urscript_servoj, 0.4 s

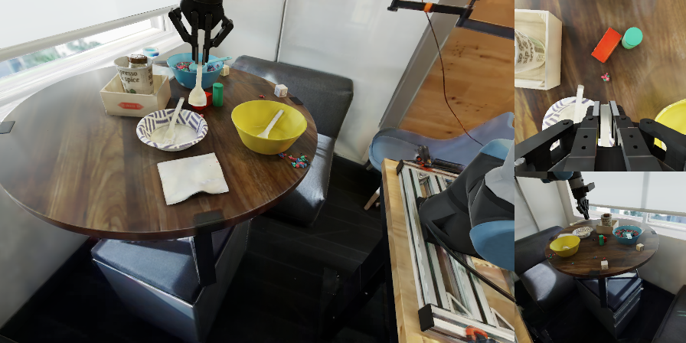R joints -192 -71 82 -108 -91 52, 666 -5 168, 12 -5 -99, -89 -45 -9, 9. Camera 379 510 357, 17 -73 -67, -94 -32 11
servoj([-3.3439, -1.2392, 1.4310, -1.8890, -1.5909, 0.9059])
rq_move(228)

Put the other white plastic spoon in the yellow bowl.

servoj([-3.4410, -1.5667, 1.9401, -2.1806, -1.6946, 0.7937])
rq_move(255)
